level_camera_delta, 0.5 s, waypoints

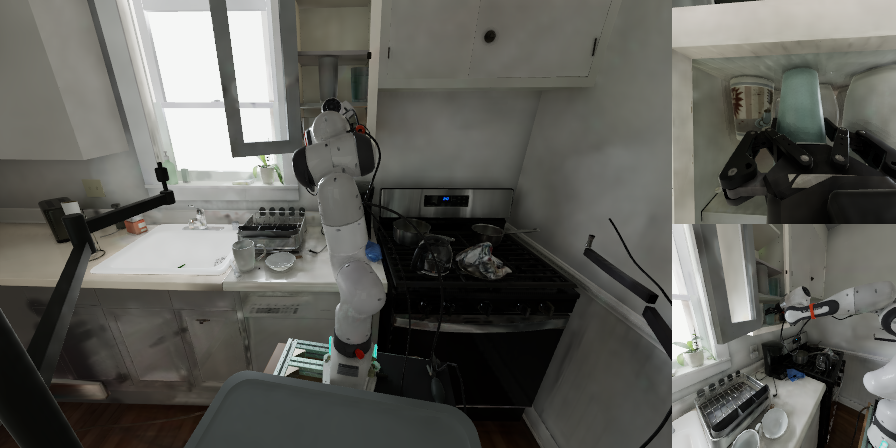R 16 113 1399, 10 33 94, -99 0 10, 78. Camera 705, 0 39 92, 100 0 0

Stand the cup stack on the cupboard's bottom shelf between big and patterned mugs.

R499503498499501499510
